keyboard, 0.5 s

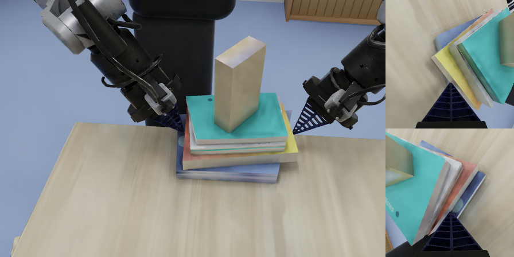R -26 523 544, 58 80 -13, -73 45 -51, 0. L 214 516 530, -60 79 -11, -71 -46 52, 0. Camera 571, 0 69 72, 100 0 0

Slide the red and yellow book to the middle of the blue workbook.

R> d3 w1 L> d3
